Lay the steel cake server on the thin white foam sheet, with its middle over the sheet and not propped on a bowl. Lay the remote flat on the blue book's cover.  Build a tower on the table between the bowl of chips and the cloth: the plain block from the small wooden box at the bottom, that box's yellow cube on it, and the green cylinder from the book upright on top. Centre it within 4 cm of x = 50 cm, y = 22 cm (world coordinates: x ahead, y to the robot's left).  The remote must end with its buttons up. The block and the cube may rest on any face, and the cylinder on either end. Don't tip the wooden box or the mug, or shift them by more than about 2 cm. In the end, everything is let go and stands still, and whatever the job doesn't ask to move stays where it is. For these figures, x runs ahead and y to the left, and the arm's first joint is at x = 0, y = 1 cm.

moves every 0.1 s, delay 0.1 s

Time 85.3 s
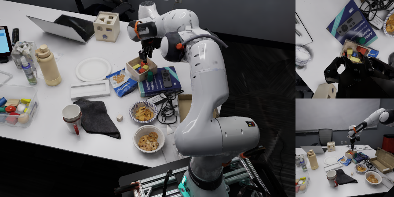C548 R510756549501600499448500415050e547648444

R499503502
hold
R501498501
R501498500
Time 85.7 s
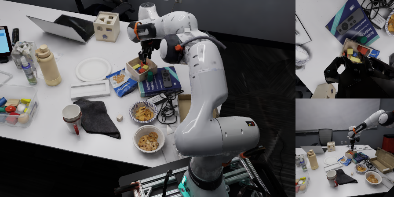C548 R509758550501600499449500414050e546650445

R501499499
hold
R501500498
hold
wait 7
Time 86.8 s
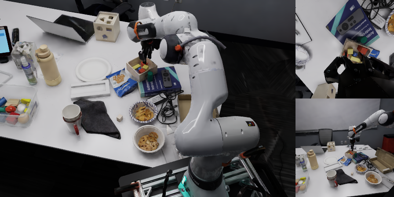C548 R509757550501600499449500414050e546651445

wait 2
R500498500
R500504501500500500490
R499511501500499500490
R499516501500499500493
R499520502
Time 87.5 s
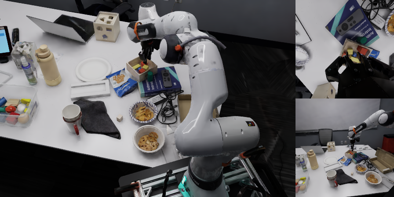C548 R509758550501600499449499414040e546651445

R498518504
R498517506
R498516508
R498515509503499501500
